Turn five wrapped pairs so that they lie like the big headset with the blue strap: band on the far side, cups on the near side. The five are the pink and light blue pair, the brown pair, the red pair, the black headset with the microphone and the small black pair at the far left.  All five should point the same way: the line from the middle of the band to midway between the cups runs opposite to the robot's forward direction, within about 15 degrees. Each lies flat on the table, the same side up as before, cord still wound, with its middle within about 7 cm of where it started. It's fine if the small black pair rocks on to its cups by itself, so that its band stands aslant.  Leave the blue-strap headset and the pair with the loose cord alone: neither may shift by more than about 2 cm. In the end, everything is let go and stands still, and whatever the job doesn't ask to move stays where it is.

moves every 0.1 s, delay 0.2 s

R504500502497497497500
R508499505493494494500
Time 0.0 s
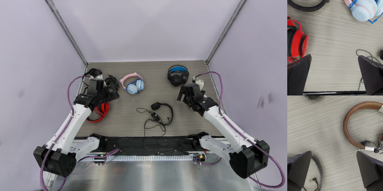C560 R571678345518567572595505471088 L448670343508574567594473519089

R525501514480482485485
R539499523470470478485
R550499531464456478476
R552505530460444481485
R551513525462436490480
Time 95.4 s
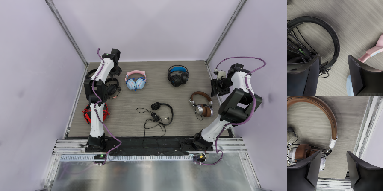C560 R625688355497597526600501508050 L440691404466587537575501566050

L498495501
L498501500
L498505500
L498505500
L498505500
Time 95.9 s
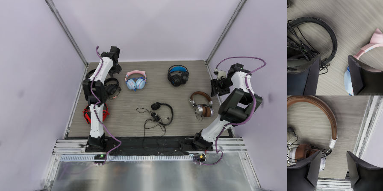C560 R625688355497597526600501508050 L441686404467586540575498566050

L498505500
L498505500
L498505500
L498505500
L498505500
L499505500
L499505500
L500504500
L500504500
L500504501
L500504501
L500503501
L500503501
L500503500
L500503500
L500502500
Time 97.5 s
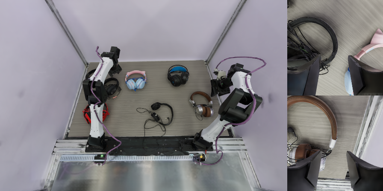C560 R625688355497597526600501508050 L441686404467586540575498566050

done
